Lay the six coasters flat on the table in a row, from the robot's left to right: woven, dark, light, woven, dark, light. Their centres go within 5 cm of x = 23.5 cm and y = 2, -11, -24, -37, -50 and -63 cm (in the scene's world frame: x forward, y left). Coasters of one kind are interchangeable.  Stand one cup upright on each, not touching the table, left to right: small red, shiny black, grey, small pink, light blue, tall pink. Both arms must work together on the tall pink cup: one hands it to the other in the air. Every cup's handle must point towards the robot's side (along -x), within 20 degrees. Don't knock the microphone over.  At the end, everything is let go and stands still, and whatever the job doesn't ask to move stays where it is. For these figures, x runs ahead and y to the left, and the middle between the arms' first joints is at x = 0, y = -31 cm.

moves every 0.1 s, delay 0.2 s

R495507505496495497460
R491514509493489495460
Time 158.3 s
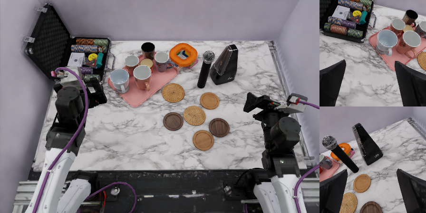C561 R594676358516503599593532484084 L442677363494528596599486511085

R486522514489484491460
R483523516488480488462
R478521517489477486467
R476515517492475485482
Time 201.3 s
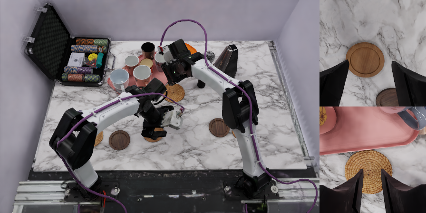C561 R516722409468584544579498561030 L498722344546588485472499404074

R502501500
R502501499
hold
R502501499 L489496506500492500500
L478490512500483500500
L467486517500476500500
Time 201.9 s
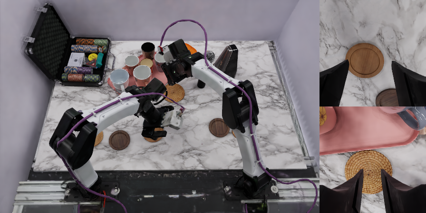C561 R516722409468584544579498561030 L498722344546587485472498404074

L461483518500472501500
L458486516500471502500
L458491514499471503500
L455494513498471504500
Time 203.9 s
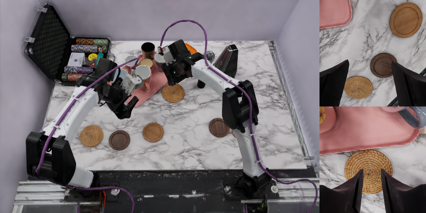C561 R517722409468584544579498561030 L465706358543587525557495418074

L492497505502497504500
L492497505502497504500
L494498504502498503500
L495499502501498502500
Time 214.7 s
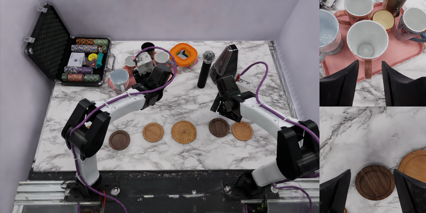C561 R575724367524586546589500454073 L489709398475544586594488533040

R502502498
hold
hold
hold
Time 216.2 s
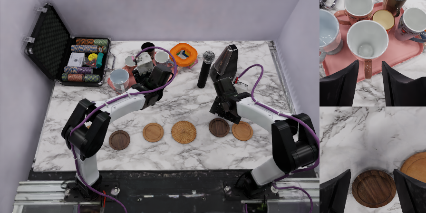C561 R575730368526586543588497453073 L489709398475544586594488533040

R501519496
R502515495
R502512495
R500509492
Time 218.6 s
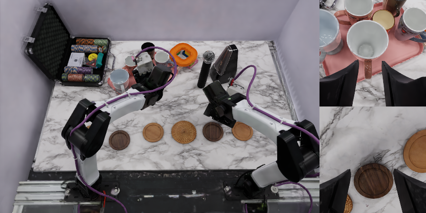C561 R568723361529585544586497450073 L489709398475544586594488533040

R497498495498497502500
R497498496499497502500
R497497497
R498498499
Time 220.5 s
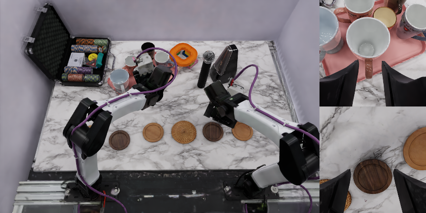C561 R567722360526586544588498453073 L489712398474546585594491533040

R501502499 L500528499495496505500
L501523499496496505500
L502513502498497503500
L503505503500497502500
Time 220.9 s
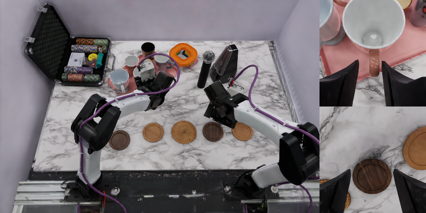C561 R567722359526586543588497453073 L488724396470552580594500535040

L503497505502498500500
L503495505503498500500
L504495505503498500500
L504495505503498500500
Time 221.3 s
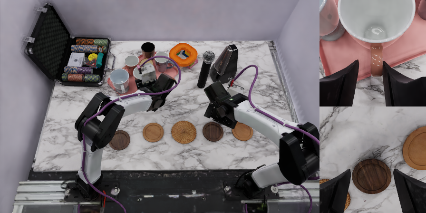C561 R567722359526586543588497453073 L488728395468553578593503536040

L504495505503498500500
L504495505503498500500
L503496505502499500460
L502497503501499500460
L500499501500499500475
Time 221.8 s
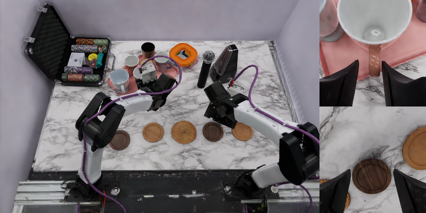C561 R567722359526586543588497453073 L488727396467552579593502537033

L499500501500499501486
L498500500500500501486
L498500500500500501486
L498480500
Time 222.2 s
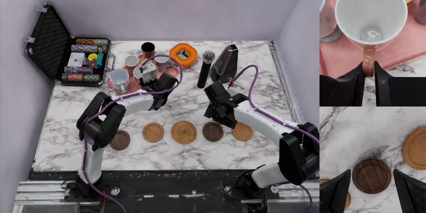C561 R567722359526586543588497453073 L489726396467552579593501538015

L498460500
L499454500
L500450501
L500456502504500497490
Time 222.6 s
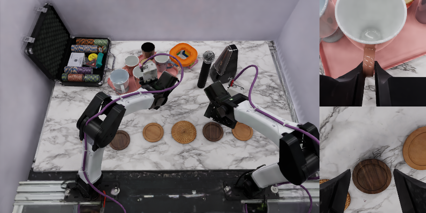C561 R567722359526586543588497453073 L489725396466553577593505538015

L500462501505500496490
L501466502506500495490
L502467504507500495490
L503467505508500494490
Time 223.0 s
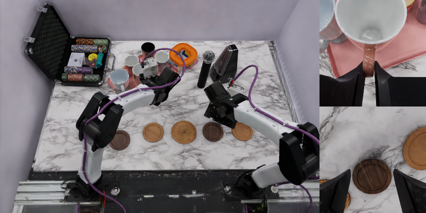C561 R567722359526586543588497453073 L488721395464555575592509537015

L504466506508500494490
L504468506508500494490
L503475506507500495490
L502486504504500497490
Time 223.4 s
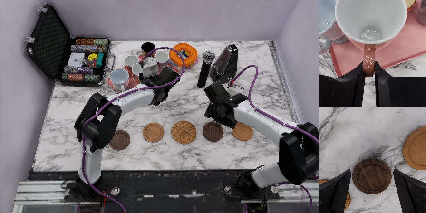C561 R567723359526586543588497453073 L488718395465554576592508537015

L501498503
L501505502
L500505501
L500505501
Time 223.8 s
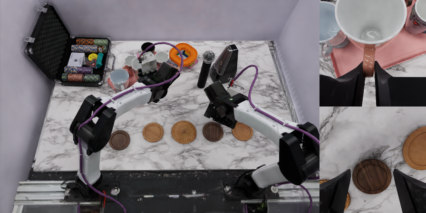C561 R567723359526586543588497453073 L489712396467552579593502538015

L500505501
L500505501
L500506500
L500506500
L500505500
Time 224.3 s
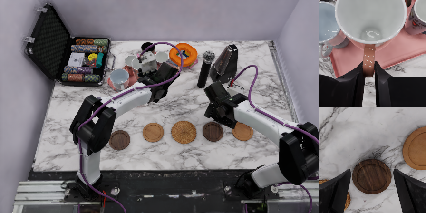C561 R567723359526586543588497453073 L489712396467551579593501538015

L499505500
R497488503500497500460 L505505491499507501490
R493477506500495500460 L510503482499514501490
R490464509500492500468 L515502472499522501490
R487452513500489501495 L520497463499528500490
R486449512500487501500 L526486464502531497490
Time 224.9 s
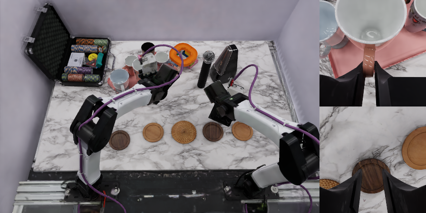C561 R567721360526586543588497453033 L489715395470552580594504533015

R486451508497486501500 L529480467503532495490
R484455503496484501500 L530482468503532495490
R482456501495483501500 L530487466502533496490
R477458498495480501500 L530492464501533496490
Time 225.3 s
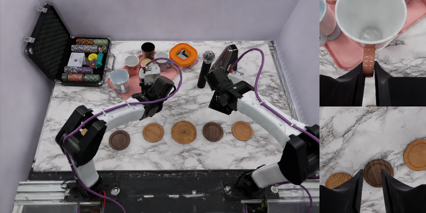C561 R564706366522584549592499461030 L493714383490553584600505508015

R472459496495477501500 L530493462501534496490
R465462493495474502500 L530492462501534496490
R462464490495471502500 L531490462501534495490
R459468487495470502500 L532489461501535495490
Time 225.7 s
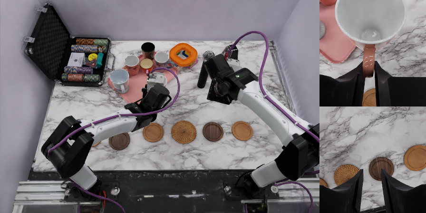C561 R558694369515585551597498475030 L498714373513554583598505481015

R457470485495468502500 L533490460501535495490
R456473484495468502500 L532491459501535495490
R459477484495469502500 L531492460501534495490
R468482486496475502500 L526493467501528494490
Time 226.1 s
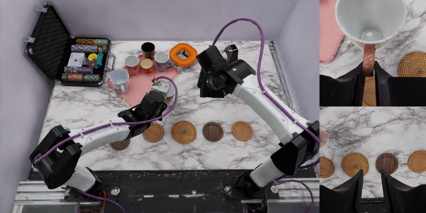C561 R547685367502586551600498499030 L503713364535555576589504455015

R475491486496478503500 L524492470502526494490
R480497486497481503500 L522492472502523494490
R481499487498482503500 L521491473502522494490
R481500488498483504500 L520490474502520494490
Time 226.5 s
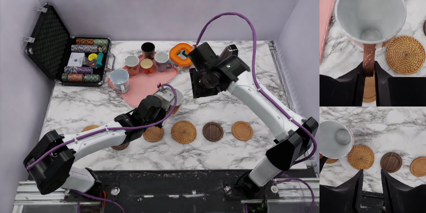C561 R539683365492588547598498520030 L507713356550556566578504437015

R483500490499486504500 L518490479501517493490
R487501492499489504500 L515491481501515494490
R490502494500492504500 L514492481501514494490
R491502494500493505500 L513492481501514494490
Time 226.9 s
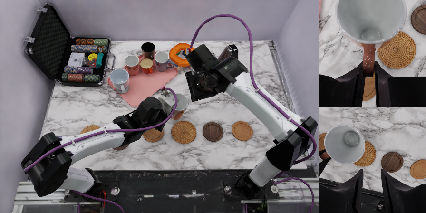C561 R537684363488589544595498530030 L509712352558556559570504428015

R492502494501493505500 L513492480501514494490
R492498494501494506500 L513492481501514494490
R492493495502494506500 L511493483501512494490
R492487496503495507500 L510493485500510494490
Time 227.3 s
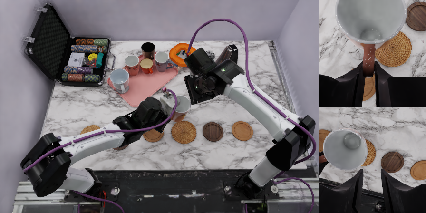C561 R537689362488590542595497533030 L510712351561556556565504424015

R492485496503495507500 L509493486500509494490
R493485495503495507500 L509492487501508494490
R493486495502495506500 L508492487501508494490
R493486495502496506500 L508492489501507494490
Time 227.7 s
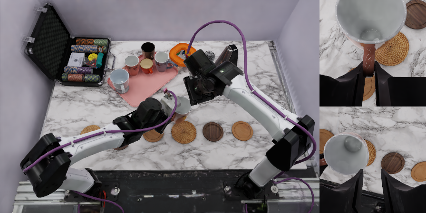C561 R536690363488590542594497533030 L511712350563556554563503422015

R494487496502496505500 L508493493501505495490
R495490497502497504500 L506495497500503497490
R496495499501498503500 L504499499
R497498500
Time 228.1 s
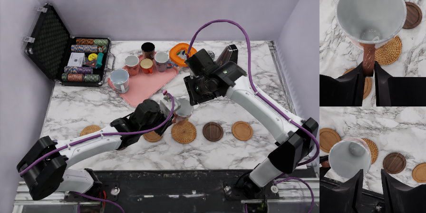C561 R536687361483589542593501536030 L512711347568553550559501419015

R498501501
hold
hold
hold
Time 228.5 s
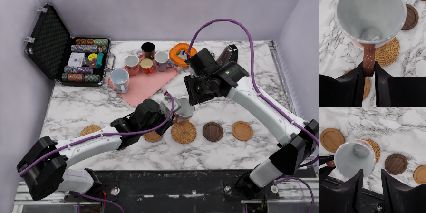C561 R535686361480588543593503537030 L513710347570552549558501418015

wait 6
R500511502497500498500
R499520503495500497500
R499527503493500496500
R499530503492500496500
R501528501492500496500
R502520500494500497500
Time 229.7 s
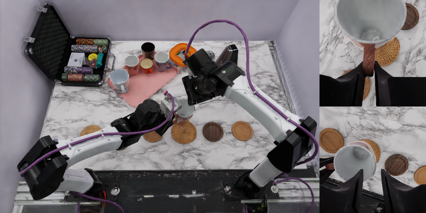C561 R534689362482590540593502537030 L513711347569552549558501418015

R502517500495500498500
R503516500495500498500
R503518500495500498500
R504519500494501497500
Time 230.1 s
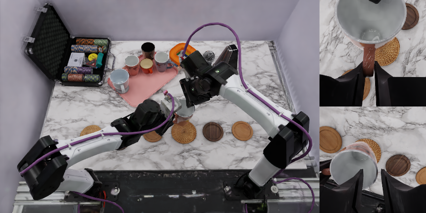C561 R533694362483591537593502538030 L513711347569552549558501418015

R504520500494501497500
R505519500494501497500
R505515500495501498500
R505512499496501498500
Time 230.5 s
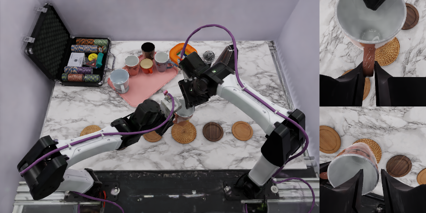C561 R532697363485593534592501538030 L513711347569552549558501418015

R505509498496501499500
R505509498497500499500
R505509498497500499500
R506509498497501498500 L500498500
R505507498497501498500
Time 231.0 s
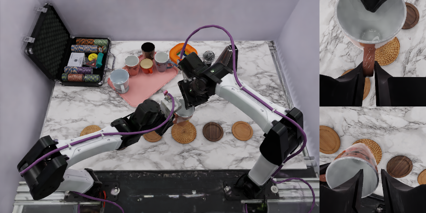C561 R532698363485593533592502538030 L513711347569553549558501418015

R503504499
R502503498 L500498500
R502502498
R502500498
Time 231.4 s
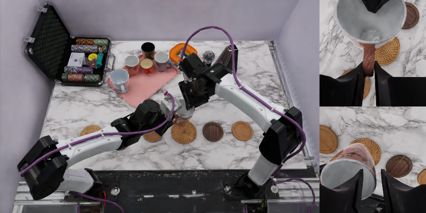C561 R533700363486594532593501537030 L513711347569553549558501418015

R502500498
R501500498
hold
hold
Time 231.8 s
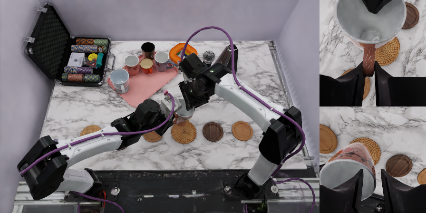C561 R534700363486594531593501537030 L513711347569553549558501418015

hold
hold
hold
R499499501500500501470
R499499501500500501470
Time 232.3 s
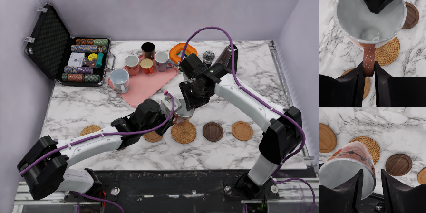C561 R534701363487594530593501537030 L513711347569553549558501418015

R499499501500500501481
R499499501501500501494
R499499501501500501494
R499499501501500501494
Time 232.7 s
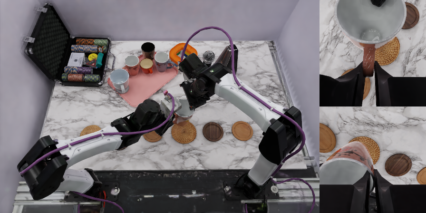C561 R534701363487594530593501538007 L513711347569553549558501418015

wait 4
L500499500501500499531
L500499501501500499531
L500499500501500499528
R499496502 L498508498
R499495503 L495517496496500505500
R499495502 L495519496495500506500
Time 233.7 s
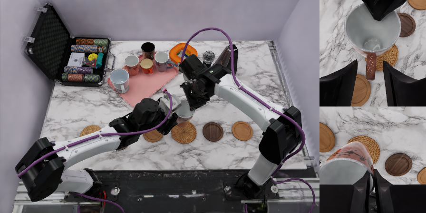C561 R534702362487595530593501538007 L515706348572547552558501418044

R499496502 L495519496495500506500
R499496502 L495518496496500505500
R499496501 L496515497496500504500
R500496501 L493507495498500503500
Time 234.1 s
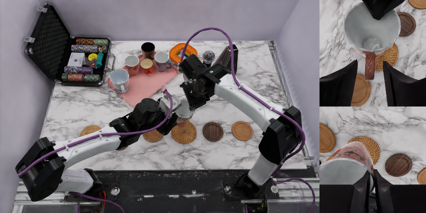C561 R534702362487594530593501538007 L514707348571548551558501418044

R500496501 L490502492
R500496501 L480493485
R499496501 L471484479
R499496501 L465478474
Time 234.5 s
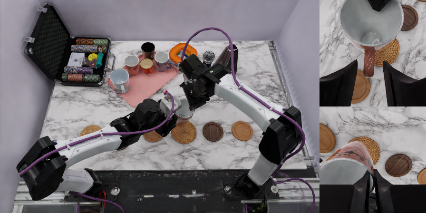C561 R534702363487594530593501537007 L513709346569552550558501418044

R503496500501498500494 L464485493500497501485
R507496500501497500494 L464498513498494505485
R509496500501495499494 L466511526496492508489
R522495498502489498494 L469510533497492508500
